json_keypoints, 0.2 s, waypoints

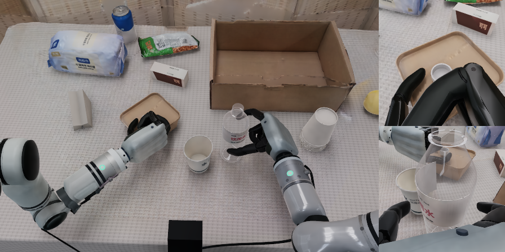R 378 -83 101, 22 91 -36, 97 -23 1, 84, tips -3 86 134, -11 154 143, -18 80 87, -32 84 75, -49 86 65. L 439 142 64, 81 20 -56, 24 -97 0, 44, tips 19 91 123, 42 128 144, 31 82 79, 47 86 69, 60 82 58. Camera -11 -21 729, 55 6 -84, 6 -100 -4
{"right": {"points": [351.5, -192.2, 144.1, 327.1, -71.3, 100.5, 428.4, -95.3, 101.5], "thumb": [-3.2, 85.7, 133.7], "index": [-10.8, 154.0, 142.5], "middle": [-18.1, 80.3, 87.1], "ring": [-32.4, 83.9, 75.3], "little": [-49.1, 86.0, 64.8]}, "left": {"points": [342.3, 117.6, 131.0, 446.7, 110.6, 64.0, 431.2, 173.0, 64.1], "thumb": [19.2, 90.8, 123.3], "index": [41.6, 128.2, 144.0], "middle": [31.1, 82.2, 78.9], "ring": [47.2, 86.0, 68.9], "little": [59.9, 81.8, 57.6]}}

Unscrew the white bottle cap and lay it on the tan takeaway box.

{"right": {"points": [349.6, -201.1, 145.8, 322.6, -79.5, 102.4, 429.6, -104.9, 103.7], "thumb": [-3.1, 86.1, 133.4], "index": [-10.9, 153.6, 142.6]}, "left": {"points": [338.5, 116.9, 141.4, 443.9, 106.3, 74.6, 426.4, 176.1, 74.8], "thumb": [18.9, 91.4, 122.5], "index": [41.6, 128.0, 144.0]}}
